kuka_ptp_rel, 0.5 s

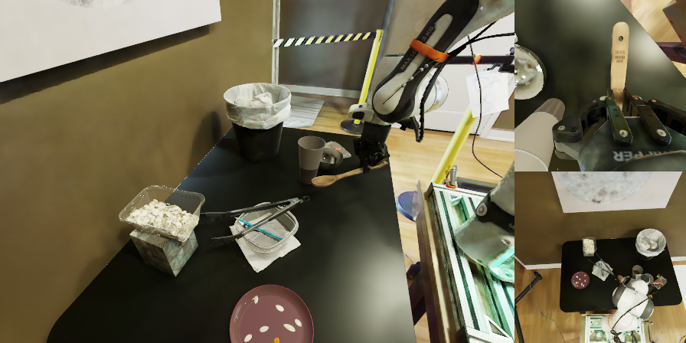R joints 3 1 -34 -163 10 163 -86, 307 -189 135, 2 4 -100, -71 71 2, 20. Camera 364 560 628, 33 -73 -60, -92 -39 -3

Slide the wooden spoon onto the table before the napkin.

PTP_REL {A1 -25.02, A2 15.61, A3 28.35, A4 6.65, A5 22.66, A6 12.09, A7 -16.48}
GRIP(0.0)
